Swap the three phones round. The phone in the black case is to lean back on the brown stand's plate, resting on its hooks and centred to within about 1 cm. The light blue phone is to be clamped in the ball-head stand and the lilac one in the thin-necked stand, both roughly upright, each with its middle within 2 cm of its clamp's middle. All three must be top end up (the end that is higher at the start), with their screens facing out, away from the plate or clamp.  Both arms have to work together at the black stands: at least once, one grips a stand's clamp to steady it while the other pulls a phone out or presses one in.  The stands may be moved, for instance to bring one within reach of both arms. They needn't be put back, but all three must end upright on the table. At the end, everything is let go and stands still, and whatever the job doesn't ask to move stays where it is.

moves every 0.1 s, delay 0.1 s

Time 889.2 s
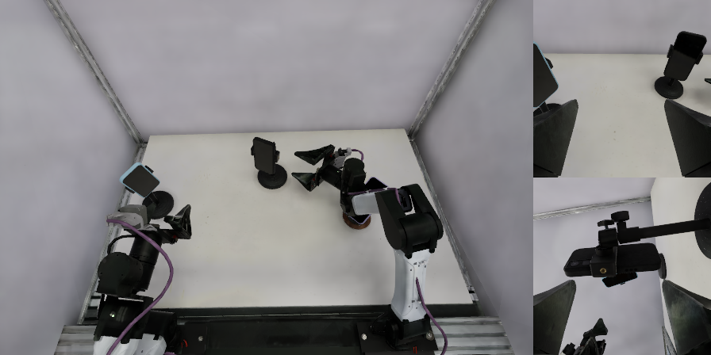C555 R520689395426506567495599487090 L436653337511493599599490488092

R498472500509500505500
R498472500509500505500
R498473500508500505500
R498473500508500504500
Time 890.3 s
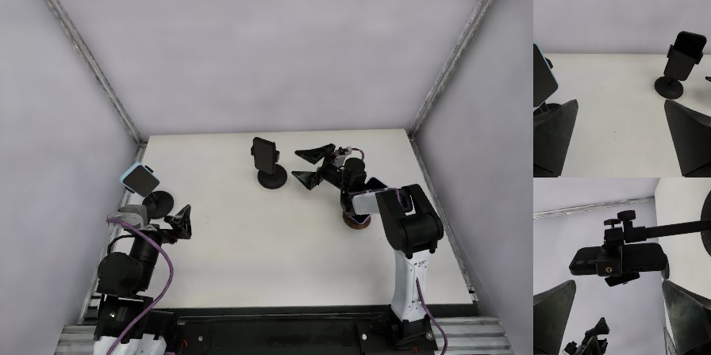C555 R520687395426503568494599489090 L436653337511493599599489488092

R498480501506500503500
R498481500506500503500
R498482500506500503500
R498482501506500503500
R498482501506500503500
R498482500506500503500
R498482500506500503500
R498482500506500503500
R498482500506500503500
R493481503506497503500 L511503509498502501500
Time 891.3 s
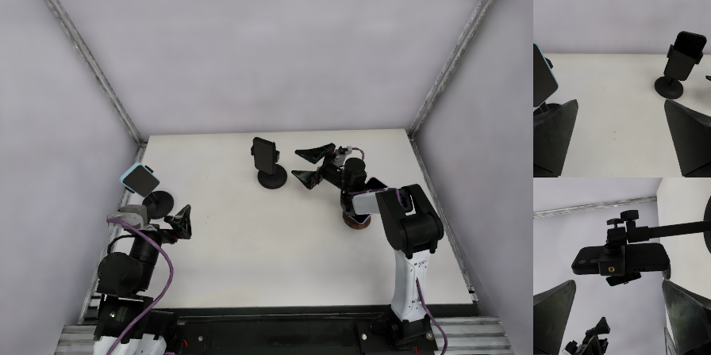C555 R520686395426502568493599489090 L436653337511493599599489488092

R488481506506493502500 L522507519497505502500
R485482509506490501500 L532510528496506504500
R486486509505491501500 L523505523498504503500
R486499508501490500500 L520497522501503504500
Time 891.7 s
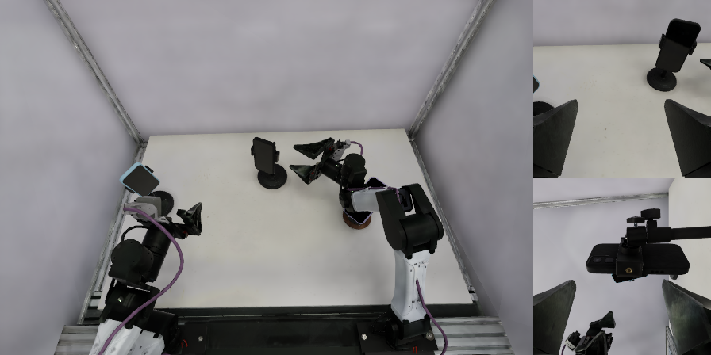C555 R517676397423494564491600499090 L445661344519503598598490481092

R484513508497489498500 L520490523504503503500
R482516510496487498500 L527487527504504503500
R485516508496489498500 L524486523504504503500
R485515507496489497500 L524482524504504503500
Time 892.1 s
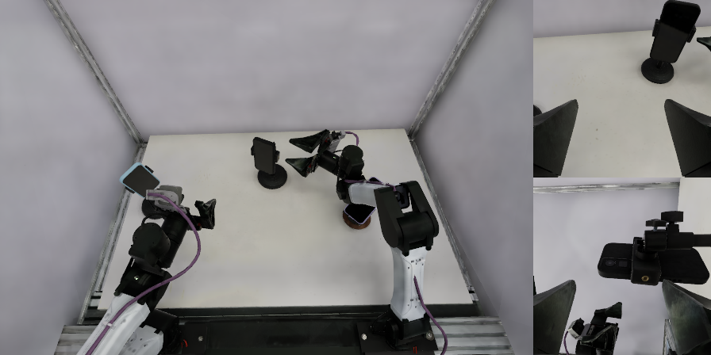C555 R513675399418493557491600500090 L453667351523511597597492477092

R484515507496488497500 L524476525506504502500
R482514510497487497500 L531474530506506502500
R485516508497489497500 L525477524506505501500
R486520506496491497500 L525483524505505502500
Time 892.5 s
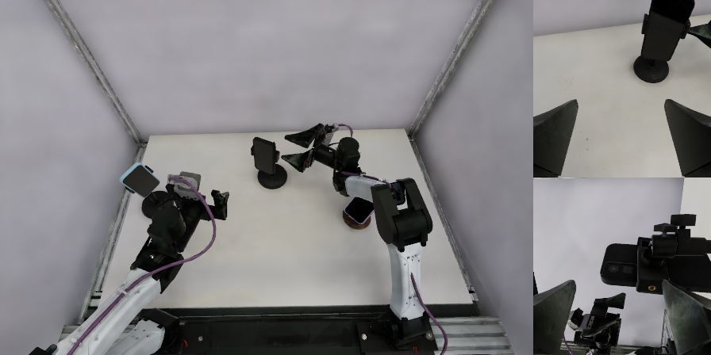C555 R509673401413493549492600500090 L460669359528515595596494473092

R486521504496492497500 L527480525505506501500
R484520506497492497500 L535480531504508502500
R485520504497493497500 L528481525504506502500
R486520504497495497500 L529483523504507502500
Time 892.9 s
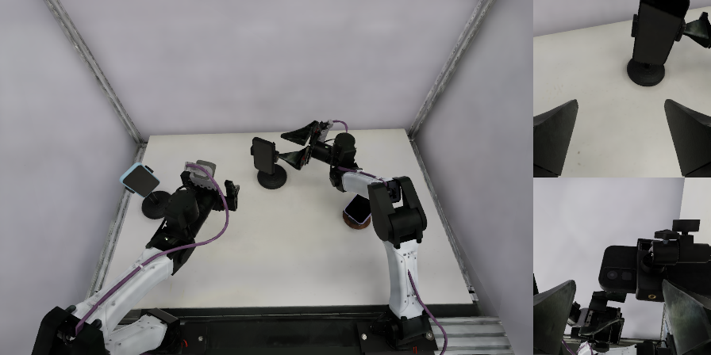C555 R507673402411493546492600499090 L466670366530517594595496470092

R487521503497496498500 L532484524504508502500
R485520503497496498500 L538485530503510502500
R486521503497497498500 L531486524503508501500
R486520502497497498500 L528486521503508501500
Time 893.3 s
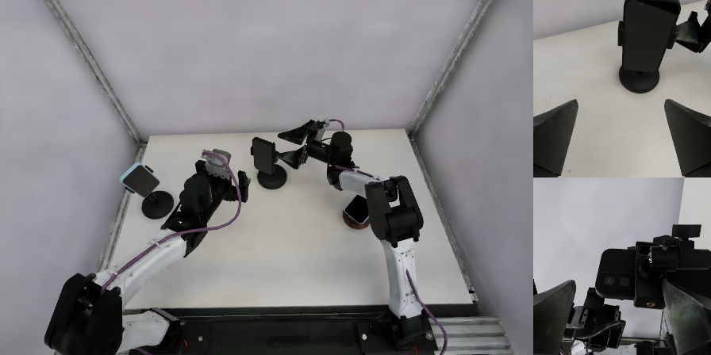C555 R504674403411494545493600499090 L475672374535522591593498465092

R486519502497497498500 L525484518504507501500
R486519503497497498500 L526483521504507501500
R487520503497497498500 L524486519503507501500
R488520503497498498500 L520487514503506501500
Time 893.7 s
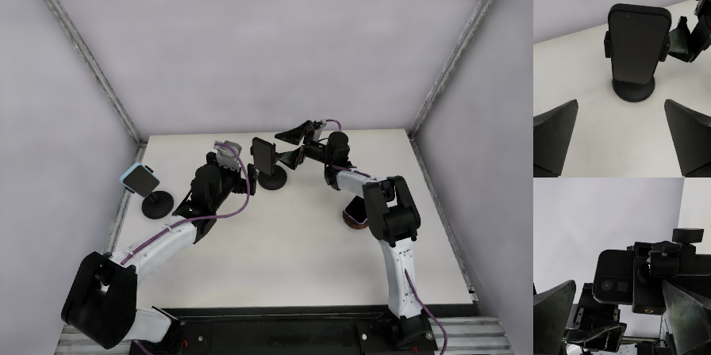C555 R503675403410494544493600499090 L479673379538522590592498462092

R490519503497498498500 L516486512503505501500
R492519503497498498500 L514486511503504500500
R492519503497498498500 L513487510503504500500
R492519503497498498500 L512488510503503500500
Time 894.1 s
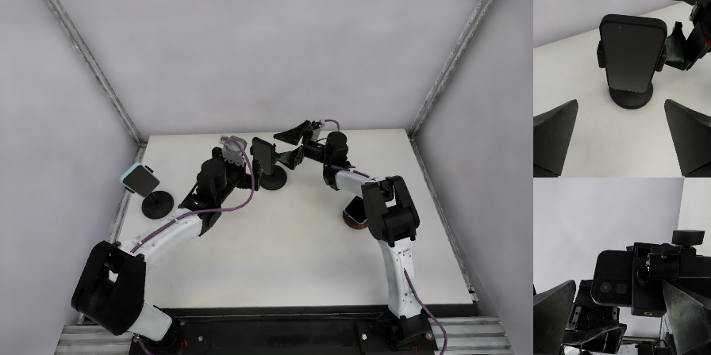C555 R502675403410494544493600499090 L482673383540523589592498460092

R492519503497498498500 L512488510503503500500
R492519503497498498500 L512486511504503500500
R492519503497498498500 L511485509504503500500
R492519503497498498500 L509484506504503500500
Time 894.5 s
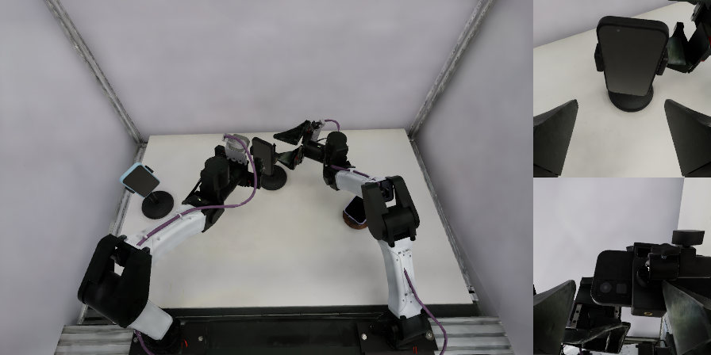C555 R502675403410494543493600499090 L484675385540524589591498460092

R493518502497498498500 L508483504504503500500
R496517502497499498500 L508482503504503500500
R496516502497499498500 L508482503504503500500
R496516502497499498500 L507483503504503500500
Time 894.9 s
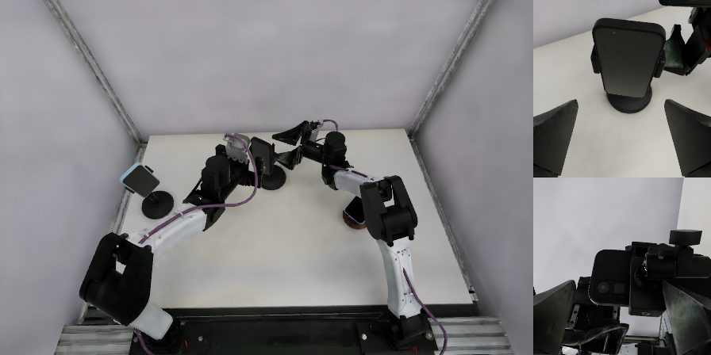C555 R501675403410494543493600498090 L484674386540524589591498459092

R496516502497499498500 L507484503504503500500
R496516502497499498500 L507484503504503500500
R496516502498499498500 L507484503504503500500
R497515501498499498500 L507484503504503500500
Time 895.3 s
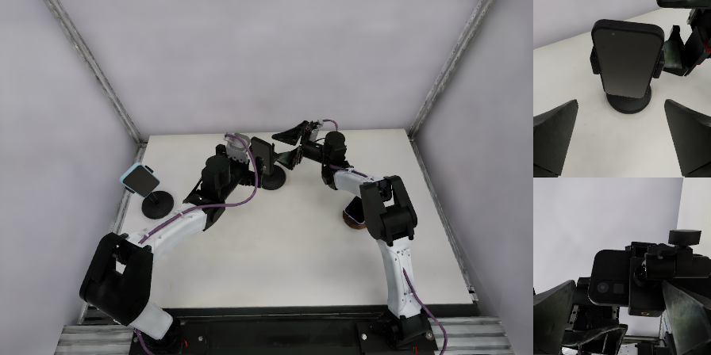C555 R501676403410495543493600498090 L484674386540524589591498459092

R498513501 L507484503504503500500
R501505501 L506486502503503500500
R504498502 L505492501
R504497502 L502498500
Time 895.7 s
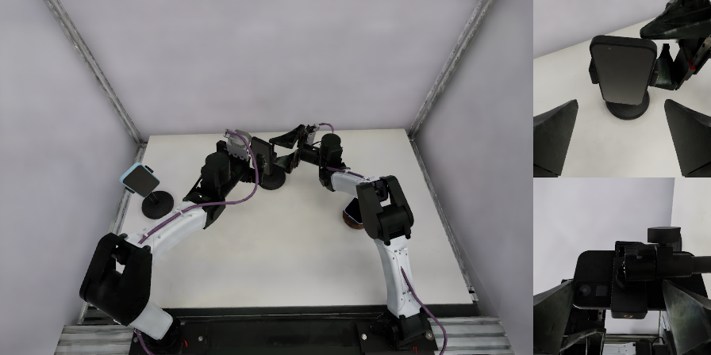C555 R499680403409498541495600495090 L485670387542520589590500457092

R505497502
R505497502 L500502499
R504497502
R504497502
R505497502
R505497502
R505497502
R504497502
R505497502
R504497502
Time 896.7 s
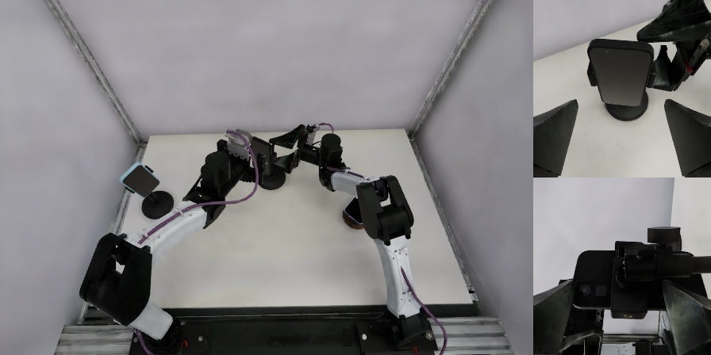C555 R499680403409498541495600495090 L486670387542520588590500457092

R504497502
R504497502
R504497502
R504497502
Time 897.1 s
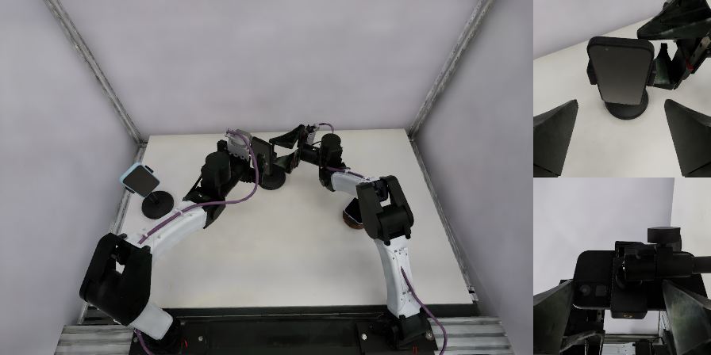C555 R499680403409498541495600495090 L486671386542521588590500457092

R504497502
R502498500501503500500 L501499505501503499500
R500499499500506500500 L502499511501507498500
R499500498500508500500 L503499515502510498500
R500501497499510500500 L502500517502511498500
R499494496501509500500 L502499513503509498500
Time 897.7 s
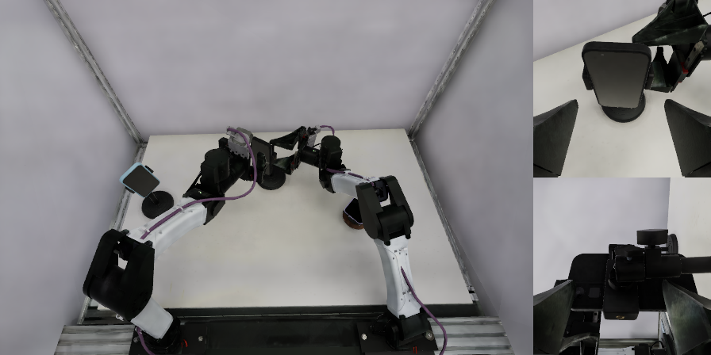C555 R499684403411500545496600493090 L487671389548522585587499451092

R497486495503509500500 L503495508504507498500
R497478495505510501500 L503492504504505498500
R499475496506508501500 L502490504504502498500
R500476497506506502500 L499491505504501498500
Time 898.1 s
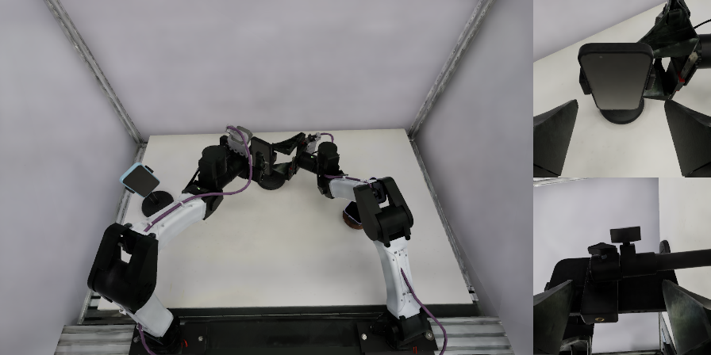C555 R498687402414503551498599489090 L488673390554522581584498445092

R501478498505504502460 L498492505504500498500
R502480497505503502460 L498493505503500498500
R501481496504502501460 L497494505503499498500
R501485495503501501460 L497495505503499498500
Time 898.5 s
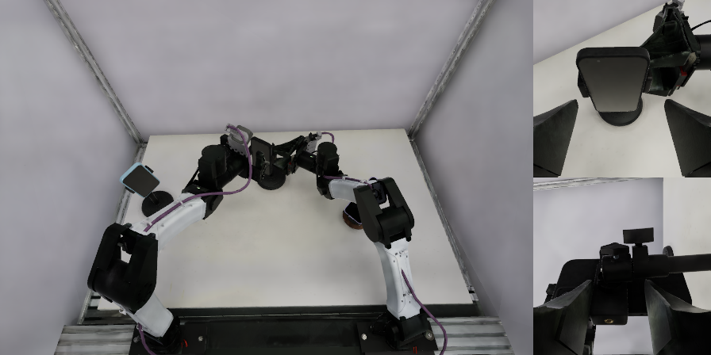C555 R498685403416501554497600492050 L488672390555521581583498444092

R501487495502501501460 L496494505503499498500
R501492495501501500464 L496495505503499498500
R501493495500501500465 L496495505503499499500
R501493495500501500465 L496495505503499499500
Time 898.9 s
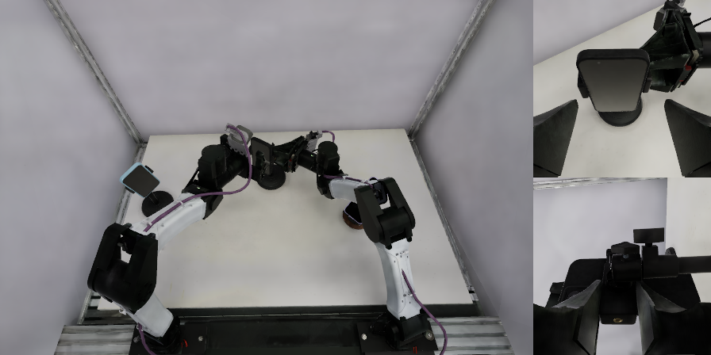C555 R498683403416500555496600494035 L488672390555521581583498444092

R501493495500501500465 L496495505502499499500
R501493495 L496495505502499499500
R501493495 L497496505502499499500
R500494495 L496496505502499499500
R500494496 L496497505
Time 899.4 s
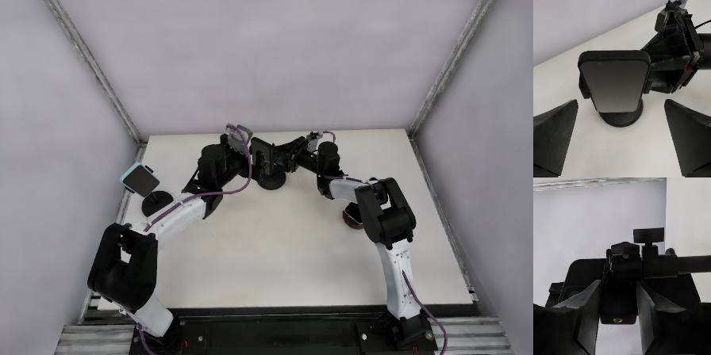C555 R499683403417500556496600494035 L488671390555520581583498444092

R499497497 L496497505
R499500498 L496497505
R499503498 L496497505
R499503497 L497497504
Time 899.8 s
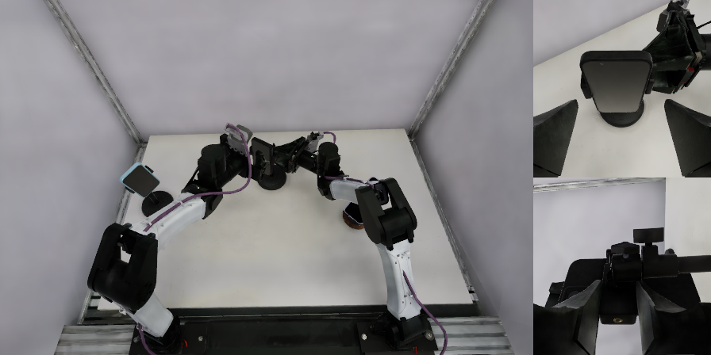C555 R499683403417500556496600494035 L487671391555520581583498444092

R499503497 L499496503
R498503498 L500496501
R499503498 L501497501
R499503498 L501497501
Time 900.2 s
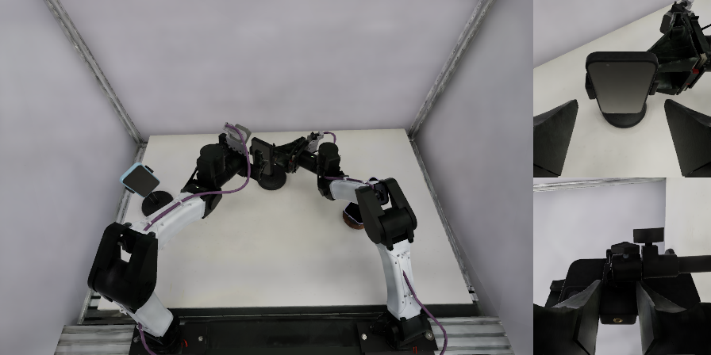C555 R499683402417500556496600494035 L487671391554519582583498445092

R498503498 L500497501
R498503498 L500498501
R498503498 L500498501
R499503498 L501498500
R499503498 L501498500
R498503498 L500498500
R498503498 L500498500
R498503498 L500498500
R499503498
R499503498
R499503498
R499503498
R498503498
R498503499
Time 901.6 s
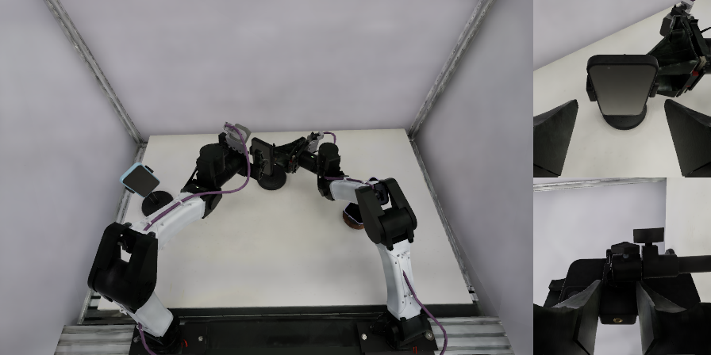C555 R499683402417500556496600495035 L487670391554518582583499445092

R499503499
R498503499
R498503499
R499503499
R498503499
R498503499
R498503499
R499497499500499500514
R499490498500499500513
R499490498500499500512
R499490499
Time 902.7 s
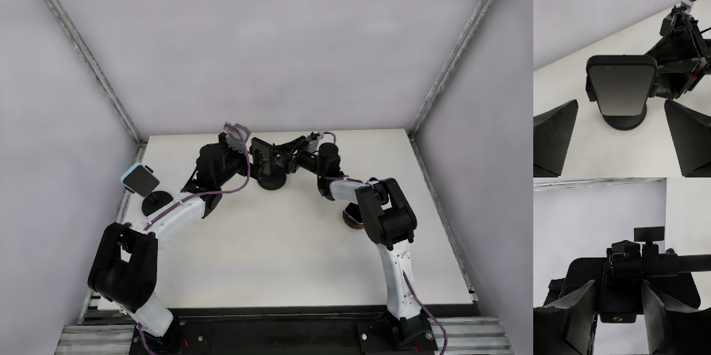C555 R499683402417500556496600495047 L487670391554518582583499445092

R497491496
R496491493
R497490493
R498488495
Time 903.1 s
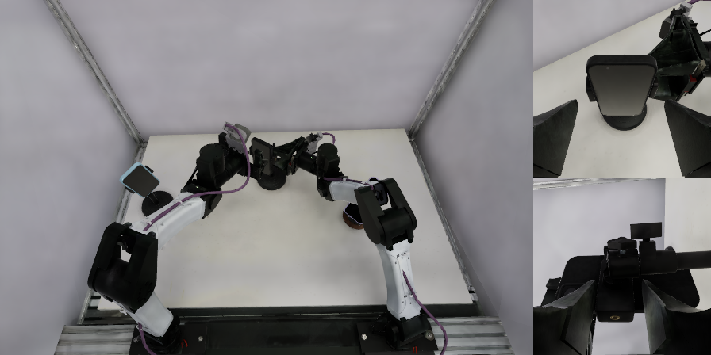C555 R498684401417501556497600494047 L487670391554518582583499445092

R499486497
R498486497
R498486497
R498486497
R498487497
R498487497502499501460
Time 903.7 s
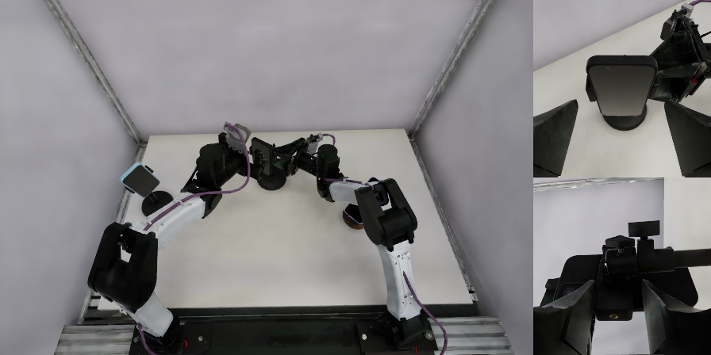C555 R498684401417501556497600493047 L487670391554518582583499445092

R498491498501499501460
R498494498501499501464
R499492499501499501465
R499492499501499501465
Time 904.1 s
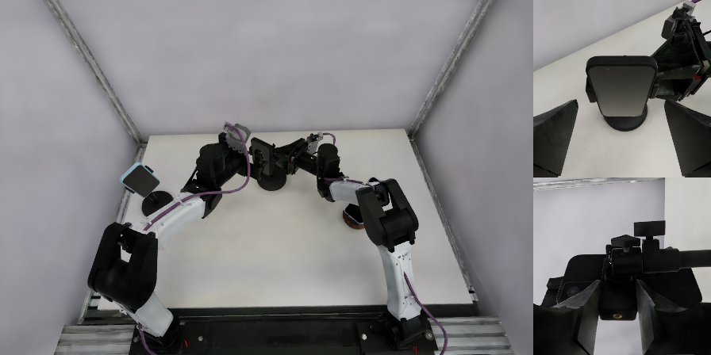C555 R498683401417501556497600494035 L487670391554518582583499445092

R499492499501499501465
R499492499
R499492499
R499495500
R499498500
R499501500
R499504500
R499507500
R499507500
R499506500
R499506500
R499506500
R499507500
R499506500
R499506500
R499506500
R499506500
R499506500
R499506500
R499505500
R499505501
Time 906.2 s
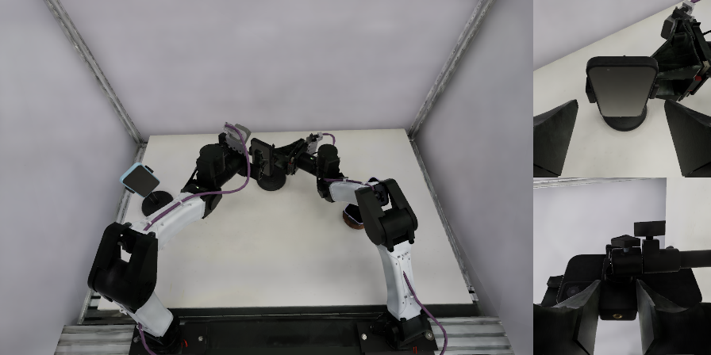C555 R498683400417499555496600495035 L487671391554518582583499445092

R500505501
R500505501
R500505501
R500505501
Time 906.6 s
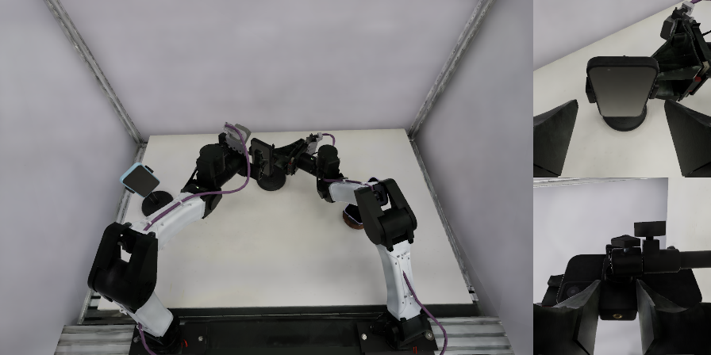C555 R498683400417499555496600495035 L487671391554518582583499445092

R500505501
R500505501
R500505501
R500505501
R500505501
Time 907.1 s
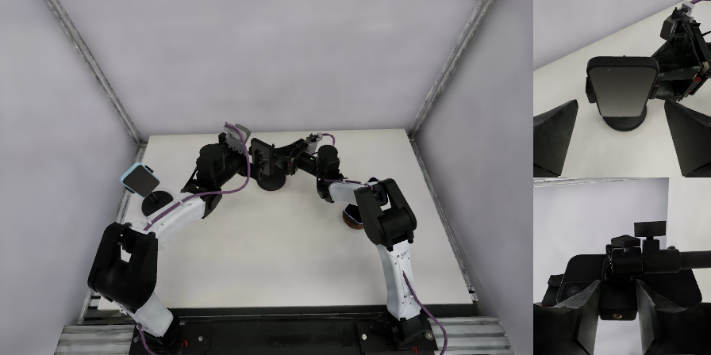C555 R498683400417498555495600496035 L487671391554518582583499445092

R500505501
R500505501
R500504501
R500504501
R500504501 L504497504502499500500
R500504501 L508494508504499501500
R500505501 L510494511504499501500
R500504501 L511494516504499501500
R500504501 L514495519503499500500
R500504501 L515497521503499500500
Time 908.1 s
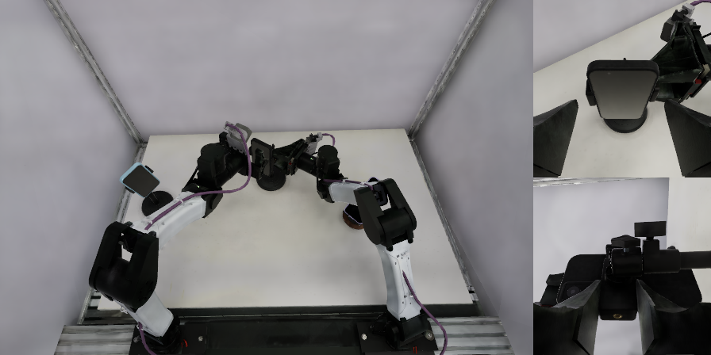C555 R498683400417498555495600496035 L488670393554518582584499445092

R500504501 L514499520
R500504501 L513500518
R500504501 L512499516
R500504500 L510501514
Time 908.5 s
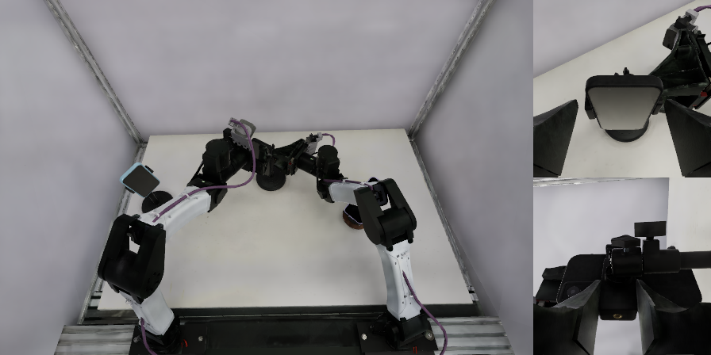C555 R498683400417498555495600496035 L490671396554518582584500445092

R500504500 L509503512
R500504500 L508505511
R500504500 L508503510
R500504500 L508500509503500500500
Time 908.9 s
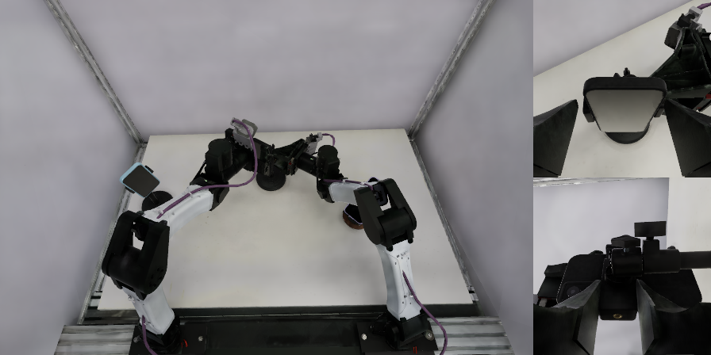C555 R498683400417498555495600496035 L491673398554519582584499445092

R500504500 L507498509503499500500
R500504500 L507498508
R500504500 L507498508
R500504500 L507498508
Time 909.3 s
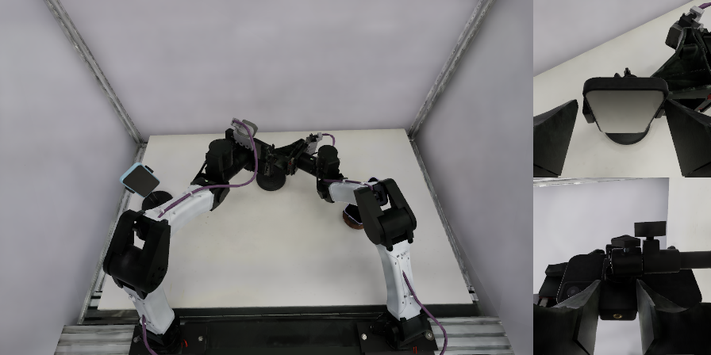C555 R498683400417498555495600496035 L491673398554518582584500445092

R500504500 L507498508
R500503500 L507498508
R500503500 L506498507
R500503500 L503497505
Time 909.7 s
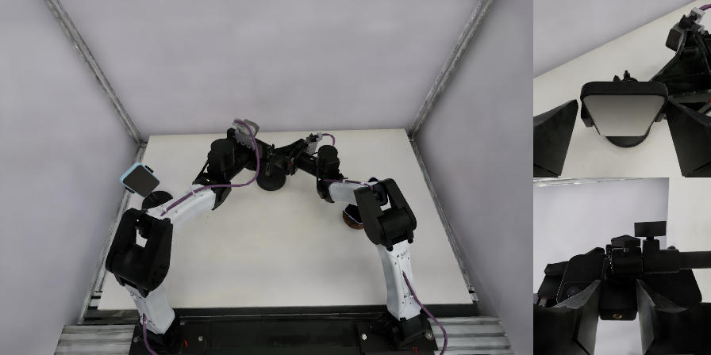C555 R498683400417498555495600496035 L492674399554518583584500446092

R500503500 L500496503
R500503500 L500496502
R500503500 L500496502
R500503500 L501496502501500499460
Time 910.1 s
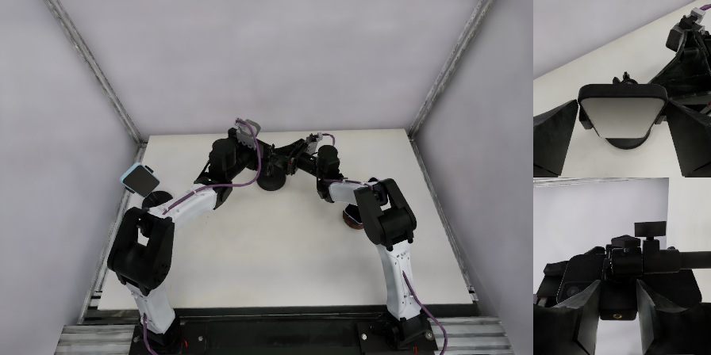C555 R498683400417498555495600496035 L493674399554518583584501445092

R500503500 L502496501501500499460
R500503500 L501497501501500499460
R500503500 L500497501501499499460
R500503500 L500497502501499499460
